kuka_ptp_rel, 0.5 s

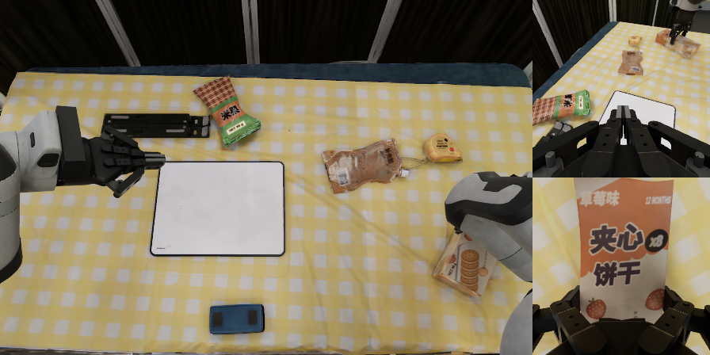R joints -2 18 -24 -143 19 158 -57, 404 -479 38, 0 0 -100, -51 -86 0, 85. L joints -11 -10 21 -147 -69 125 82, 475 171 251, 29 -76 -58, -93 -36 0, 1. Camera 207 -50 858, 37 3 -93, 4 -100 -2

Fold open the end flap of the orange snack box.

R: PTP_REL {A1 -0.50, A2 0.92, A3 0.75, A4 0.17, A5 0.67, A6 0.76, A7 -0.39}
R: GRIP(81.0)
L: GRIP(0.2)
